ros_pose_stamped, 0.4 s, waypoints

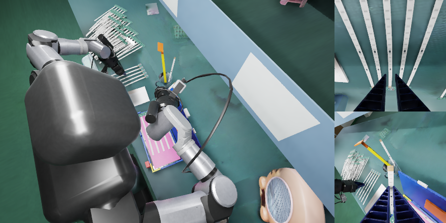R 346 186 287, 47 71 -53, 51 -70 -49, 9. L 214 577 46, 26 0 -97, -2 100 0, 19. Camera 142 -192 969, 19 37 -91, 89 -46 0
right_pose: {position: {x: 0.3463, y: 0.1864, z: 0.2865}, orientation: {x: -0.859, y: -0.161, z: -0.339, w: 0.349}}
right_gripper: {position: 0.0085}
left_pose: {position: {x: 0.2139, y: 0.5770, z: 0.0461}, orientation: {x: -0.010, y: 0.991, z: 0.000, w: 0.131}}
left_gripper: {position: 0.0194}

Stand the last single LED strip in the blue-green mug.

right_pose: {position: {x: 0.3851, y: 0.3007, z: 0.3482}, orientation: {x: -0.751, y: -0.350, z: -0.452, w: 0.331}}
right_gripper: {position: 0.0000}
left_pose: {position: {x: 0.2139, y: 0.5769, z: 0.0460}, orientation: {x: -0.010, y: 0.991, z: 0.000, w: 0.131}}
left_gripper: {position: 0.0196}
